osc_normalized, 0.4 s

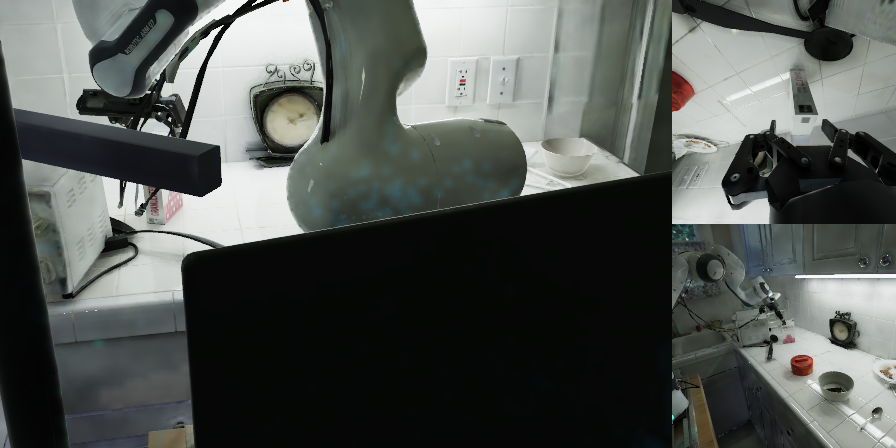R 729 281 172, 42 -19 -89, 38 92 -2, 77. Camera -701 209 648, 89 -17 -43, -19 -98 0

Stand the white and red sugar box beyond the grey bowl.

[0.035, -0.011, -0.072, 0.000, -0.003, 0.004, -0.85]
